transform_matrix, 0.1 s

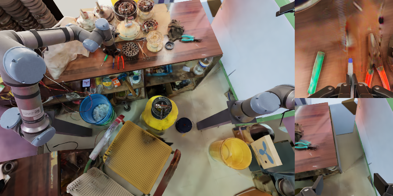R 382 -726 436, 48 1 -88, 0 -100 -2, 87. L 485 194 22, -1 1 -100, -9 -100 -1, 7. Camera -178 -29 962, 31 -1 -95, -6 -100 0
right matrix: 0.876 -0.005 0.481 0.382 -0.012 -1.000 0.012 -0.726 0.481 -0.016 -0.876 0.436; gripper: 0.087
left matrix: 0.996 -0.090 -0.010 0.485 -0.090 -0.996 0.006 0.194 -0.010 -0.005 -1.000 0.022; gripper: 0.007

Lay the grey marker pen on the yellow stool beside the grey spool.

left matrix: 0.996 -0.091 -0.004 0.487 -0.091 -0.996 0.002 0.193 -0.004 -0.002 -1.000 0.047; gripper: 0.000
